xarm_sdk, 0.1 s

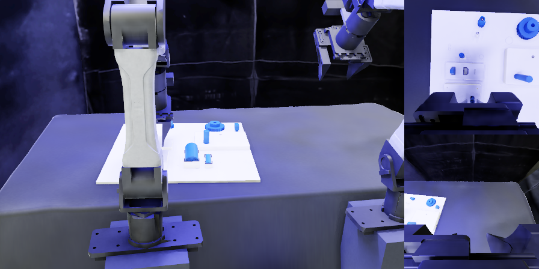R 330 -249 209, 70 0 -71, -1 -100 -1, 74. L 326 217 52, 32 -3 -95, -8 -100 0, 23. Camera -576 231 441, 92 -13 -38, -14 -99 0
right.set_servo_cartesian([330.4, -249.2, 208.7, -179.4, -44.5, -0.8])
right.set_gripper_position(850)
left.set_servo_cartesian([326.3, 217.2, 52.1, -180.0, -18.9, -4.6])
left.set_gripper_position(266)

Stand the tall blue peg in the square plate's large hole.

right.set_servo_cartesian([330.4, -249.3, 208.5, -179.4, -44.4, -0.7])
left.set_servo_cartesian([331.3, 214.3, 100.3, -180.4, -27.4, -4.5])
left.set_gripper_position(264)
